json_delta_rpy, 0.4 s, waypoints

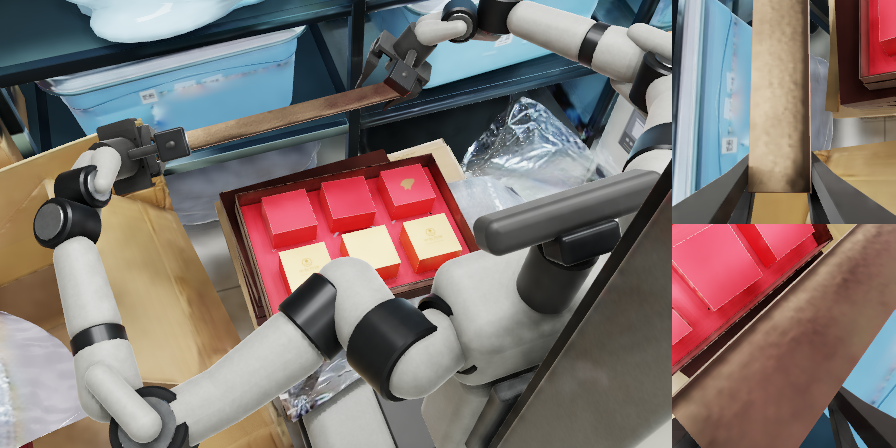R 506 -25 198, 2 59 -81, 58 65 49, 56. L 480 343 232, 53 -57 -63, -76 1 -65, 30. Camera -263 322 1082, 51 -19 -84, -34 -94 0

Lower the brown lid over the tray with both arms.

{"right": {"position": {"x": -103.4, "y": -58.2, "z": -9.5}, "rotation": {"roll": 2.4, "pitch": -15.2, "yaw": -0.9}, "grip": 0.18}, "left": {"position": {"x": -110.0, "y": -58.7, "z": -1.8}, "rotation": {"roll": 1.9, "pitch": -15.4, "yaw": -0.9}, "grip": 0.00}}
